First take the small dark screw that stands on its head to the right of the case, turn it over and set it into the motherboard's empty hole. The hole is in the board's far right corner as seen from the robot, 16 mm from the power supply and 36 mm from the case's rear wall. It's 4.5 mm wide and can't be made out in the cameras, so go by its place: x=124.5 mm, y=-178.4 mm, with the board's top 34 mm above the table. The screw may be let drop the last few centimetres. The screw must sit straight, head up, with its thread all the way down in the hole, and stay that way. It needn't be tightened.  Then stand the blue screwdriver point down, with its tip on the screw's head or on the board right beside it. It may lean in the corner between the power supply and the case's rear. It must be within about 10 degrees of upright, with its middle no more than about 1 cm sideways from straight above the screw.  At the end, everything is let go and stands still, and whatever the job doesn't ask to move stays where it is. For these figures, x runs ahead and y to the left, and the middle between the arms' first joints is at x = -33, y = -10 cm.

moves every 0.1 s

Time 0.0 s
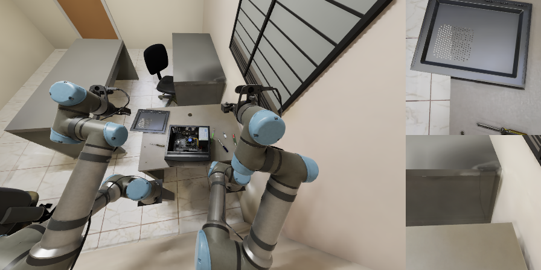C560 R544598355506555583599489500088 L391638363493588547599501513087

R501506502497499500460
R502511504495499501460
R503515506493498501460
R504514506494498502460
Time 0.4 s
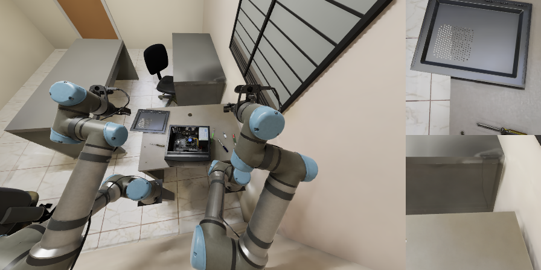C560 R545603356505560580599490501050 L391638363493588547599501513087

R504514506494498502464
R504514505494498502471
R503509503496498501484
R503509503496498501500
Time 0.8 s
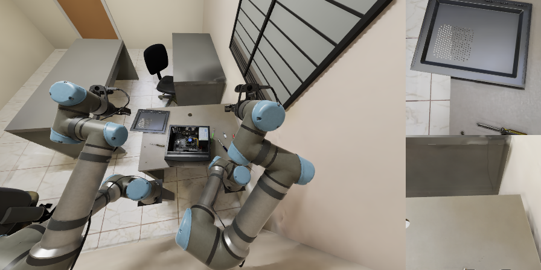C560 R546607358503566575600491504017 L391638363493588547599501513087

R503510504495498501500
R504514505493498502500
R504515506493498502500
R504515506493498501500
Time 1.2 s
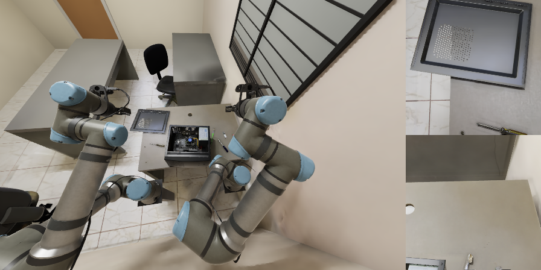C560 R547612360500572570600494507017 L391638363493588547599501513087

R503515506493498501500
R502510505496499501500
R503510504496500501500
R505512504495499500500
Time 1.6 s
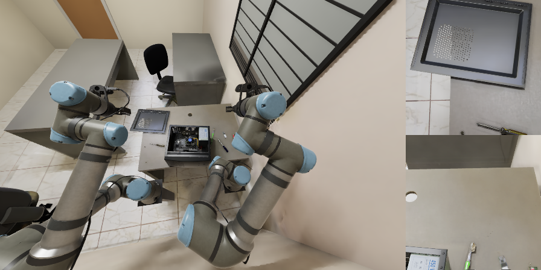C560 R548616361498576565600495508017 L391638363493588547599501513087

R506516505493499500500
R506516506494499501500
R505516506494499501500
R506516505494499501500
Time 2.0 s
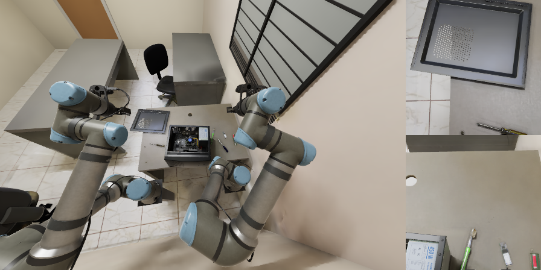C560 R550621363497580559599496510017 L391638363493588547599501513087

R505513504495499500500
R506512504495499500500
R507513504495499500500
R508515505494500501500
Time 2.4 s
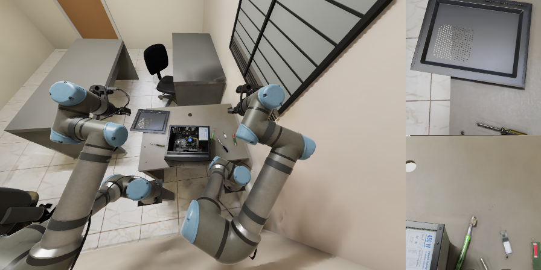C560 R552626365496584554599497511017 L391638363493588547599501513087

R508515505494500501500
R508515505494500500500
R508515504494499500500
R507514504495499500500
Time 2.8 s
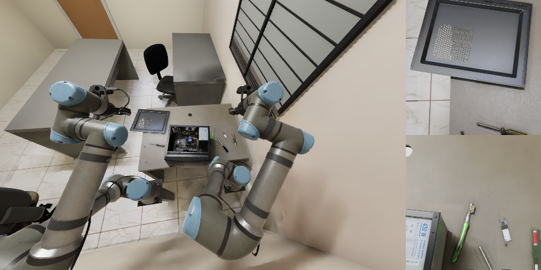C560 R555631366496588548599498512017 L391638363493588547599501513087

R507514504495499500500
R508514504495500500500
R509514504495500500500
R509514505495500500500
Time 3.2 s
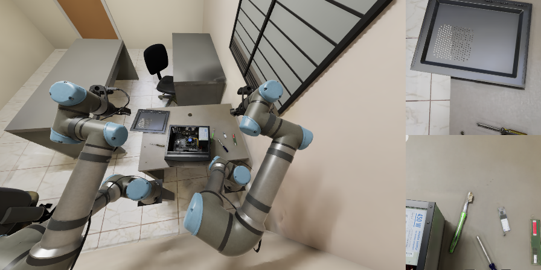C560 R558636368496590543599499512017 L391638363493588547599501513087

R508515504495499500500
R508515504495499500500
R508514504495499500500
R509514504495500500500
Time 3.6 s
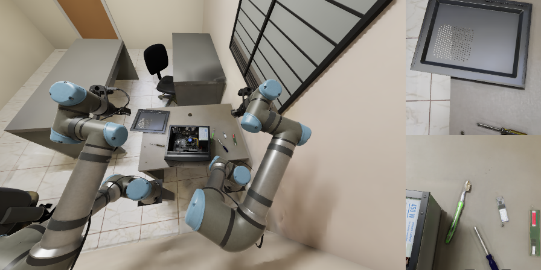C560 R561641369495593537599500513017 L391638363493588547599501513087

R510514504495500500500
R510514503495500500500
R511514504495500500500
R510514503496500499500
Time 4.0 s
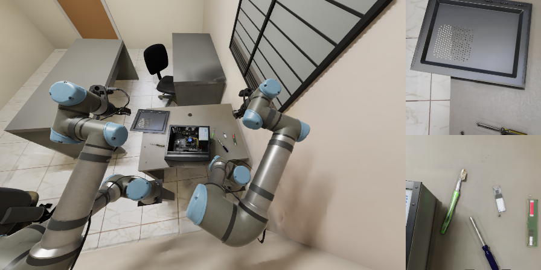C560 R564645371495595532599500513017 L391638363493588547599501513087

R511514504496500499500
R510514504496500499500
R509512503496500500500
R509512503496500500500
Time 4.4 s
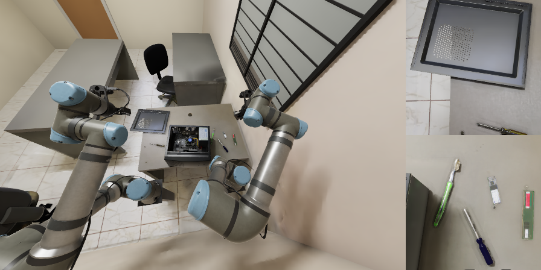C560 R567650372496596528599500513017 L391638363493588547599501513087

R510512503496500500500
R510514503496500499500
R510513503496500499500
R510513504496500499500
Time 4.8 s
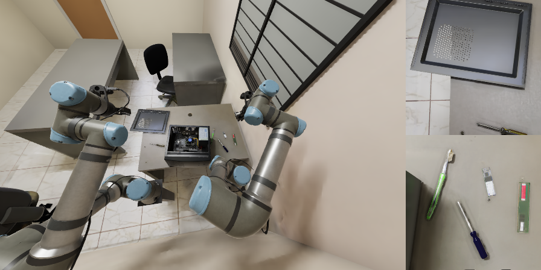C560 R571654373497597523599500513017 L391638363493588547599501513087

R510513504495500500500
R511513504496500500500
R510512503496500500500
R509511502497500499500
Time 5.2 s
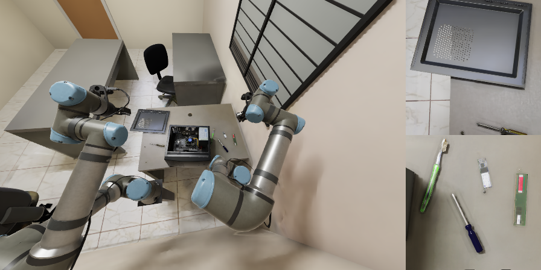C560 R575658374497598518599500513017 L391638363493588547599501513087

R507510502497500499500
R507509502
R506508503497500500500
R506508502
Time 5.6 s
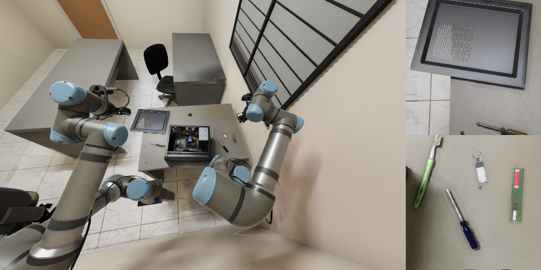C560 R577662375498599515599500513017 L391638363493588547599501513087

R505507502497500500500
R505505501
R505505502498500500500
R504504502
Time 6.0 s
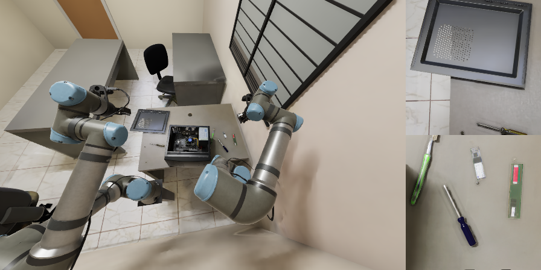C560 R578663376498599512599500513017 L391638363493588547599501513087

R504505502498500500500
R503504501
R503504501
R503503500499500499500
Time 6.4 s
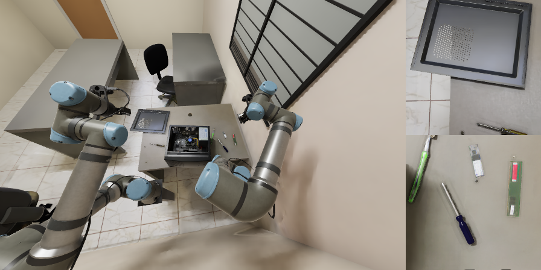C560 R579665376498599511599500513017 L391638363493588547599501513087

R503503501
R502504500
R502503501
R502503501499500500500
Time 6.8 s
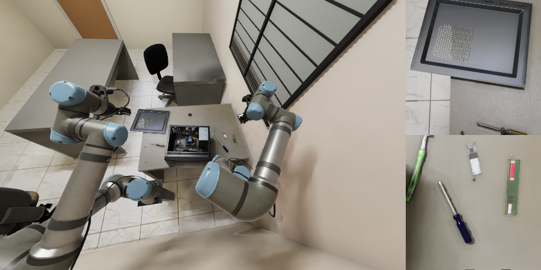C560 R580666376499599510599500513017 L391638363493588547599501513087

R502503501
R502503501
R502502501499500500500
R502502500
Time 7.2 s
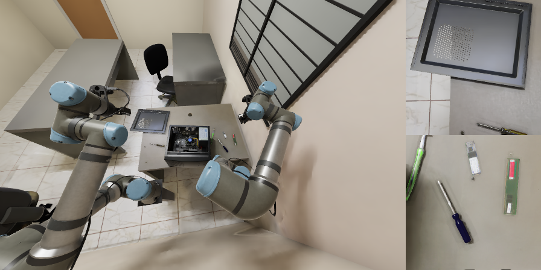C560 R581667377499600509599500513017 L391638363493588547599501513087

R502502500
R502502501
R502502501499500500500
R502503501
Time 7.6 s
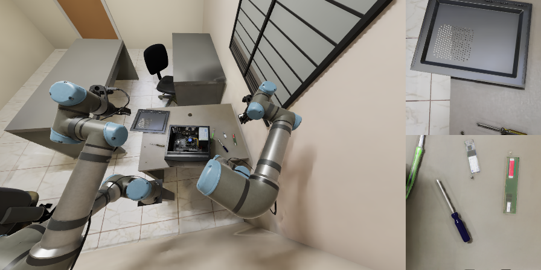C560 R581667377499600508599500513017 L391638363493588547599501513087

R501501500
hold
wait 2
R500506502500497500500
R499512503499495500500
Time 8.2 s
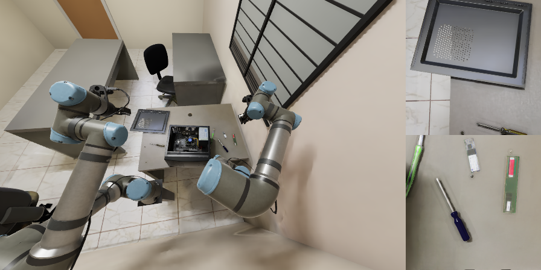C560 R582668377499600508599500515017 L391638363493588547599501513087

R499517504499493499500
R498516504499494499500
R498516504500493500500
R498517504500493500500
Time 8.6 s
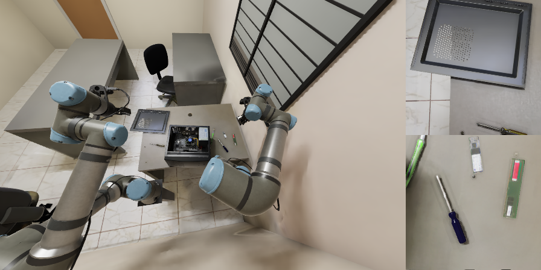C560 R581674379499600507597500523017 L391638363493588547599501513087

R498515504500494500500
R498515504499495500500
R499515504499494500500
R499517504499493500500
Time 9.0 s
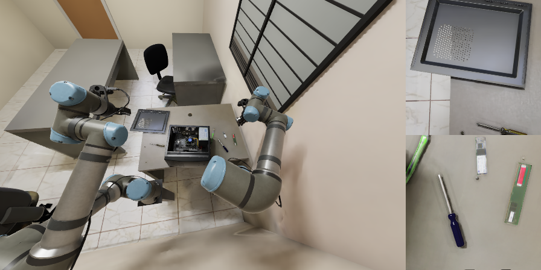C560 R581679380498600506595500530017 L391638363493588547599501513087

R498516504500493499500
R498516504500494500500
R498517504500493500500
R499515504499494500500
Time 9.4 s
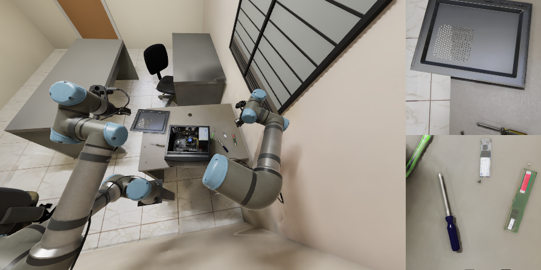C560 R580685382498600506593499538017 L391638363493588547599501513087

R498515504499494500500
R498515504499494499500
R498517504500494500500
R498517504500493500500
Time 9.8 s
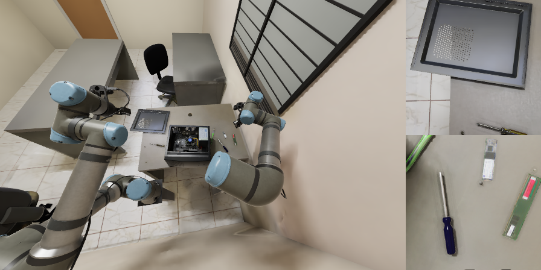C560 R579690383498600505589499545017 L391638363493588547599501513087

R498517504500494500500
R498516504499493500500
R498514503499494499500
R498514503499494500500
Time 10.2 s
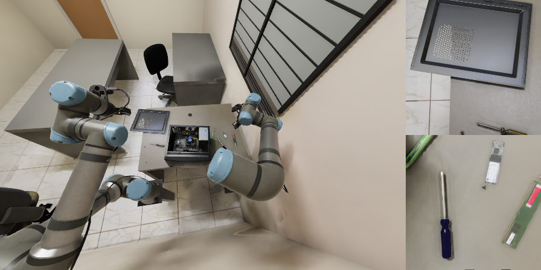C560 R579696385498600504585499552017 L391638363493588547599501513087

R498515503500494500500
R498517504500494500500
R498517504500493500500
R498517504499493500500
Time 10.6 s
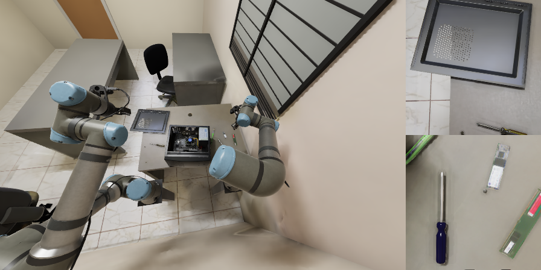C560 R578701386498600504581499559017 L391638363493588547599501513087

R498517504499493500500
R498515503500495499500
R498515503500495499500
R498515503500494500500
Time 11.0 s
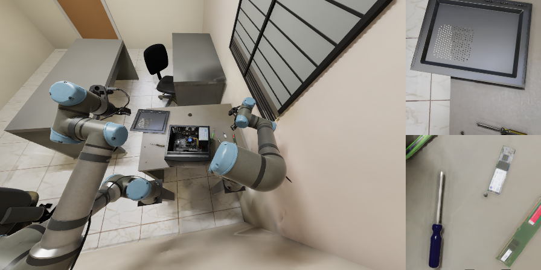C560 R578706388499600504577499564017 L391638363493588547599501513087

R498516504499493500500
R498516504499493500500
R498517504499493500500
R498517504499493500500
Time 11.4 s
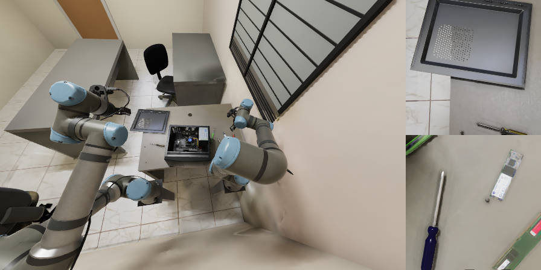C560 R577712390498600503571499571017 L391638363493588547599501513087

R498515503500494500500
R498514503500495499500
R498515503500494500500
R498516504499493500500
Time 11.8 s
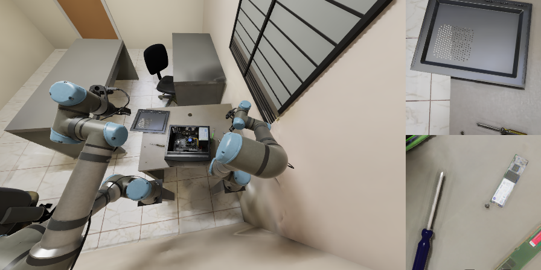C560 R577717391499600502565499576017 L391638363493588547599501513087

R498517503499493500500
R498517503499494499500
R498517503500494499500
R498514503500494500500
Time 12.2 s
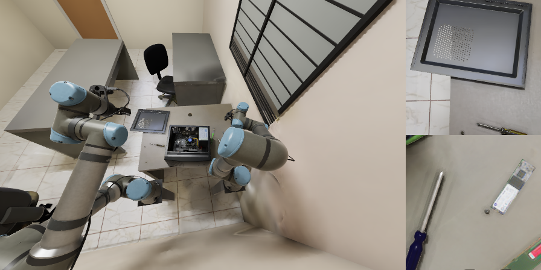C560 R576723393499600502559499581017 L391638363493588547599501513087

R498514503500494500500
R498515503499494500500
R498517504499494500500
R498517504499493500500
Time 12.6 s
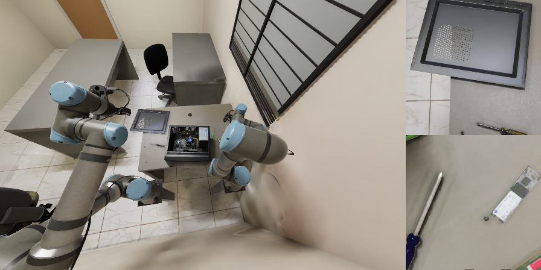C560 R576728394499600501553499585017 L391638363493588547599501513087

R498517504500493500500
R498517503500493500500
R498514502499495500500
R498514502499496500500
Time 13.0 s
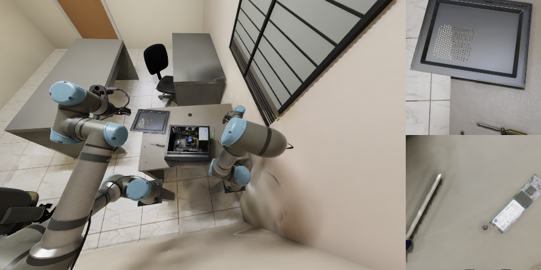C560 R575734395499600500546500589017 L391638363493588547599501513087

R499515502499496500500
R499517503500496500500
R499517501500496500500
R498517501500496499500
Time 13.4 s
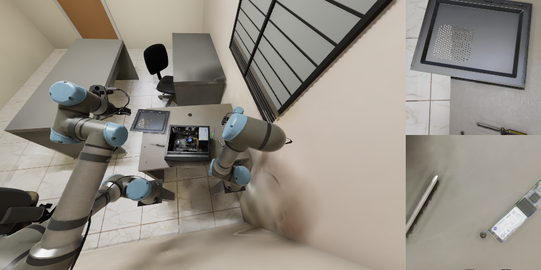C560 R575739397499600500542500591017 L391638363493588547599501513087

R499516501500496499500
R498516501499497500500
R499511500
R499510500
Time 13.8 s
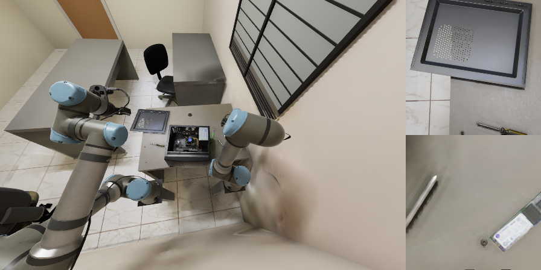C560 R574744397500600500539501592017 L391638363493588547599501513087

R500509501501499500500
R500512500
R499511499
R499510499
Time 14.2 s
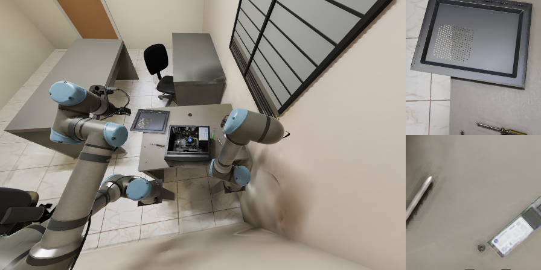C560 R574748397500600500538500592017 L391638363493588547599501513087

R499509500
R499508500499499500500
R499507499
R500506500
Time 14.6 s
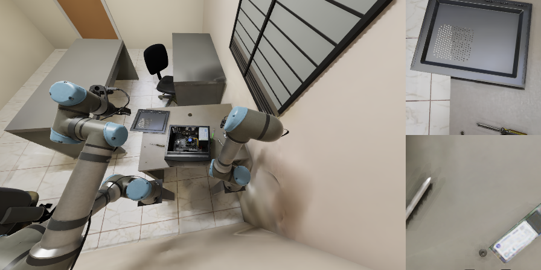C560 R574750397500600500538500593017 L391638363493588547599501513087

R500506500
R500506499
R500505499
R500504499
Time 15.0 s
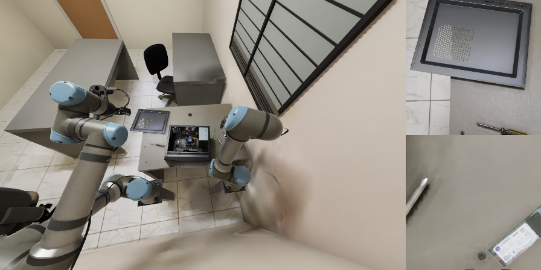C560 R574752398500600500537500593017 L391638363493588547599501513087

R500504499
R500504499
R500504499
R500504499
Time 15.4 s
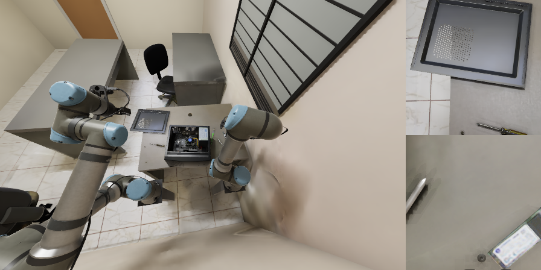C560 R574753398500600500537500593017 L391638363493588547599501513087

R500503499
R500503499
R500503499
R500504499
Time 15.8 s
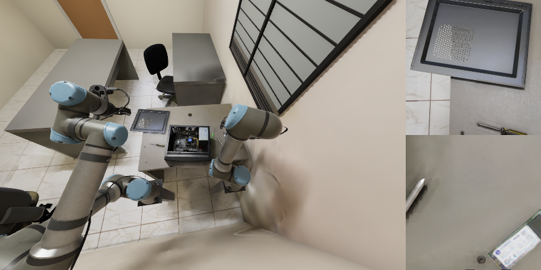C560 R574754398500600500537500593017 L391638363493588547599501513087

R499504499
R499504499
R500504499
R500503499500499500500
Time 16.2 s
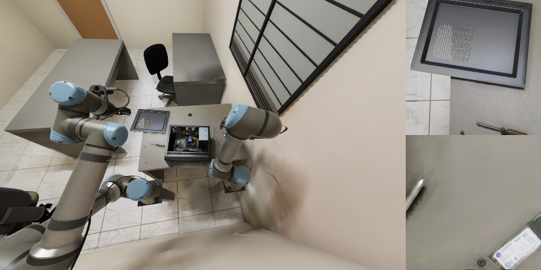C560 R574755398500600500537500593017 L391638363493588547599501513087

hold
hold
hold
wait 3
R500500500500478500500
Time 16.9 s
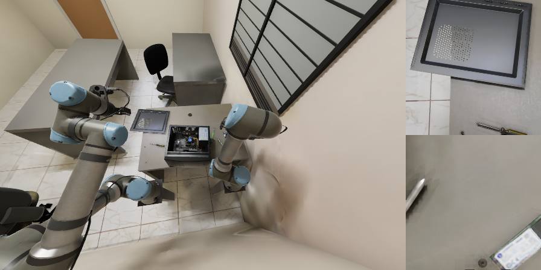C560 R574756398500600500534500594017 L391638363493588547599501513087

R500500500500457500500
R500500500500441500500
R499500499500442500500
R499500500500441500500
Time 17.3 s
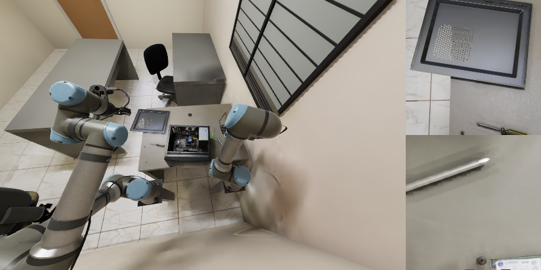C560 R574756397500600500467500594017 L391638363493588547599501513087

R500500500500441500500
R500500501500463500500
R500500500500485500500
hold
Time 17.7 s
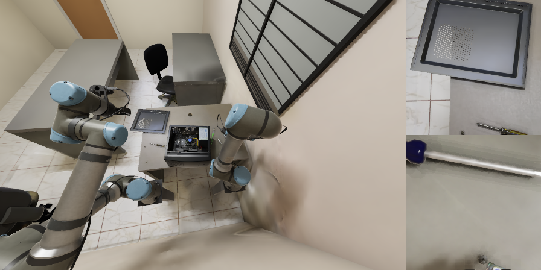C560 R574756397500600500431500572017 L391638363493588547599501513087

hold
hold
R500501500505500496500
R500502500509500491500
R500502499510500490500
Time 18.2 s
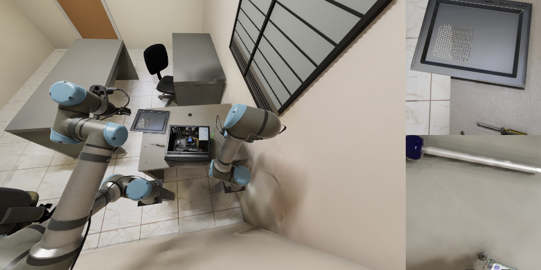C560 R574756398507600507431500572017 L391638363493588547599501513087

R500502499508500491500
R500502499508500491500
R499503499509500490500
R500502499507500493500
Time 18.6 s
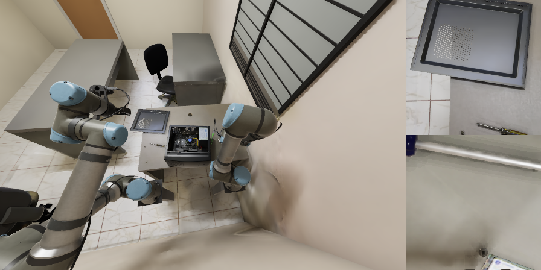C560 R574757397519597518431500572017 L391638363493588547599501513087

R500502499506500493500
R500502499507500492500
R500503499509500490500
R500502499506500493500
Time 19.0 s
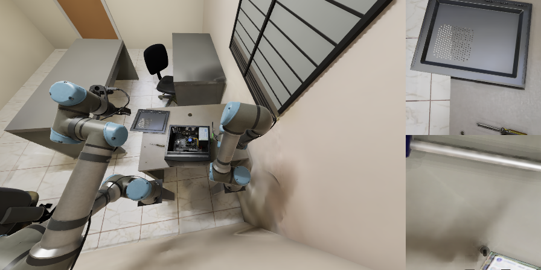C560 R575757397528592527431500572017 L391638363493588547599501513087

R500502499506500493500
R500501499507500493500
R500503499509500491500
R500502499507501493500
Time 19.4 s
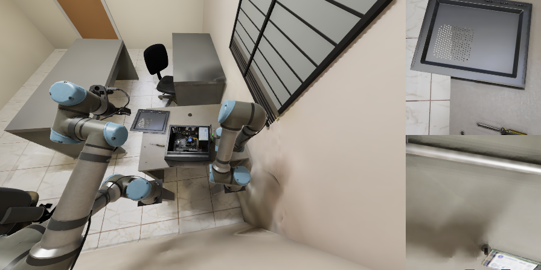C560 R575758397537586535431500572017 L391638363493588547599501513087

R499502499503500496500
hold
hold
hold
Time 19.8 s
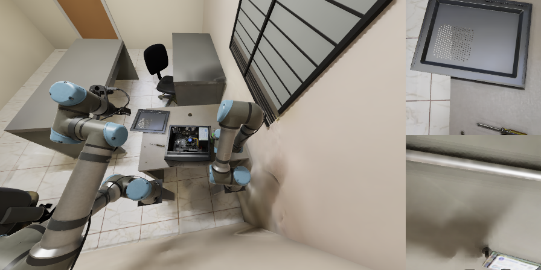C560 R575758397539585536431501572017 L391638363493588547599501513087

hold
R500502500
R500503500
R500505500
R500505501
R500505501
